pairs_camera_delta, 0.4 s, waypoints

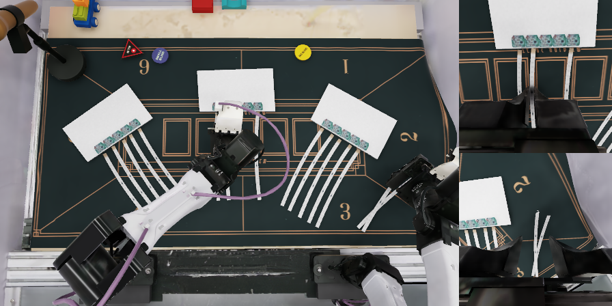R 457 74 744, 39 -40 83, 78 62 -7, 65. L -9 -33 800, 1 -54 84, 100 2 0, 8. Camera 813, 1 -12 -99

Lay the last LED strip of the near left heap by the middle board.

R: position x=+6 y=+9 z=-3 rotation rx=+0.5 ry=+0.0 rz=+1.5 grip=+1 | L: position x=-1 y=+2 z=+2 rotation rx=-0.6 ry=-0.4 rz=+0.0 grip=-8
